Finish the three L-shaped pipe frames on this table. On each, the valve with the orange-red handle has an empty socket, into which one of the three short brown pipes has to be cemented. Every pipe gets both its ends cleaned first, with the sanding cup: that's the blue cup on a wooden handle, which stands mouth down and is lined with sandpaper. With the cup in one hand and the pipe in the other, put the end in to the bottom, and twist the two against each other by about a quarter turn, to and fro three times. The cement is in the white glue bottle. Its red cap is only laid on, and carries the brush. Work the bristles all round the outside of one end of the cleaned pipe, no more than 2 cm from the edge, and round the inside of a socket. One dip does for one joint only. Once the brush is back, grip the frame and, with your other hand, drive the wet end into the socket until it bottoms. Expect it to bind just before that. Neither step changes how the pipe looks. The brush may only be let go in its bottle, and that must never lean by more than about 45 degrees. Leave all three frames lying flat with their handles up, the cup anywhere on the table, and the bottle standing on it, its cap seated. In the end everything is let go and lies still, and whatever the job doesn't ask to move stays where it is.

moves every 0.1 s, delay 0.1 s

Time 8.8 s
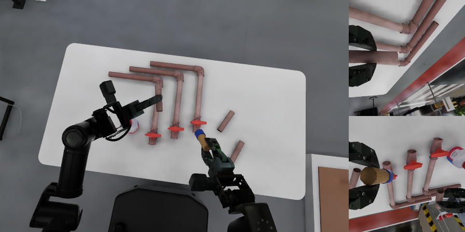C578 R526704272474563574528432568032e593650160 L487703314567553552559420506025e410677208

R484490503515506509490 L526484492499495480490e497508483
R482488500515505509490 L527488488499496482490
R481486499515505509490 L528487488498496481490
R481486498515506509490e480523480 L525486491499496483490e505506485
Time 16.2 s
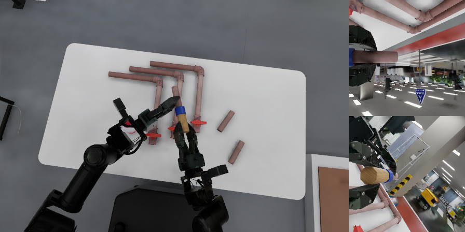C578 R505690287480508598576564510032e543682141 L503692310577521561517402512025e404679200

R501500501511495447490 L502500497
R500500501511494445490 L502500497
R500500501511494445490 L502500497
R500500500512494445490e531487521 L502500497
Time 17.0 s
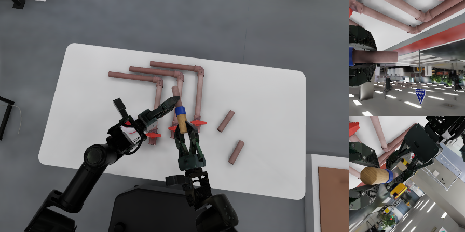C578 R505691288480508598567429520032e570674156 L503693310577521561517402512025e404679200

R498500500501499495490 L502500497
L503500497
L503500497
L502500497
L502500497
L502500497
L502500497
R499500500497501514490 L503500497
R499500500494502528490 L503500497
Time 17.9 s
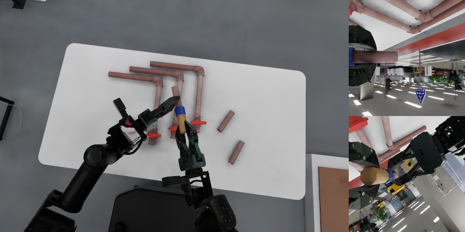C578 R505690288480508598562424519032e571673158 L503692310577521561517402512025e404679200

R501500500491504543490 L503500497
R501501500489505552490 L503500497e494497504
R502502500488506556490 L503501496e493497504
R502501500488506555490 L504500496
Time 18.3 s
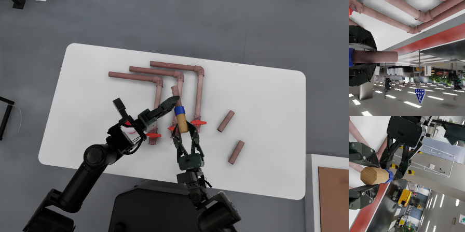C578 R504690288479508597595478522032e563677150 L502693310577521561517402512025e403679201

R503501500488506555490e454513476 L504500496
R503501500488506555490e455510480 L504500496
R503502500490505547490 L504500496
R503502500492504537490 L503500496
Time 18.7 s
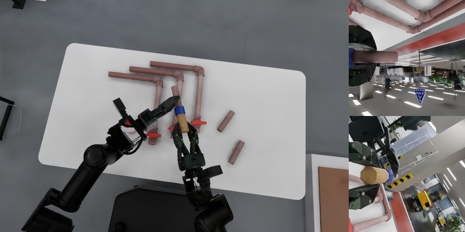C578 R504690288479509597583555513032e548682143 L503692310577521561517402512025e402678201

R503502500499502505490 L503500496e495497504
R503502500504499477490e525496508 L503500496e494497504
R502501500508496458490e541493515 L503500497
R501499501511495448490 L503499498
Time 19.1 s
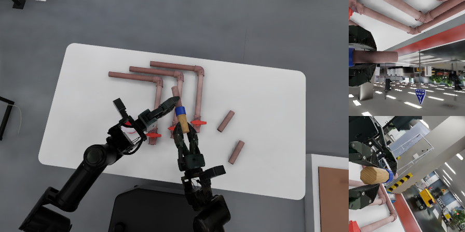C578 R505691287480509598585552513032e548682143 L503693310577521561518402512025e401678202

R500500501512495445490 L503499498
R500500501511495445490 L502500497
R500500500511494445490 L502500497
R499499500511494445490 L503500497
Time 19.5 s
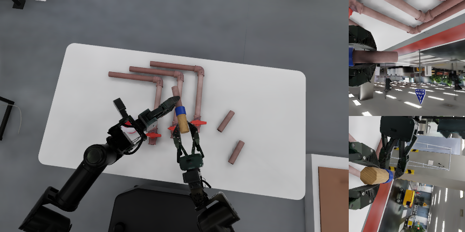C578 R505691287480509598594474521032e563677150 L503693310577521561517402512025e401678202

R499499500510495454490e520489520 L503499497
R499499500508496463490e512492517 L502499497
R501499488504498481490 L502499497
R503498477501499495490 L502500498e496498503
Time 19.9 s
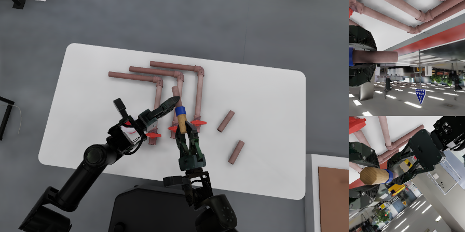C578 R506690287480508598561423519032e572673157 L503692309577521560517402512025e400678202

R505499467 Le496497503
R504498464 L496500504
R504498475499497500490 L497499503518504514490
R507501487499496499490 L497500503536509528490
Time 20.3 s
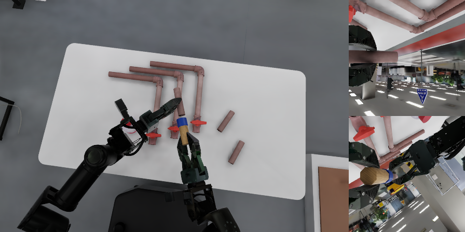C578 R507689276479508597559422519032e577668151 L504693308577521560521402507025e399676203

R509499497499495499490 L500498501542512533490
R509500500498494499490 L502498499543513533490
R510499502499493499490 L502498499543513533490
R511498503499492499490 L501498499543512533490
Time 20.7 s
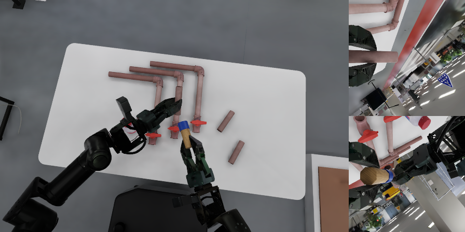C578 R509689274471510595557422526032e584662149 L503693309577521560557436449025e392671210

R514499505499492498490 L502497498543512533490e490487511
R515498506499491498490 L502498497542513533490e491488510
R516499506499491498490 L501499497541513532490
R517498507499491498490 L500499498542513532490
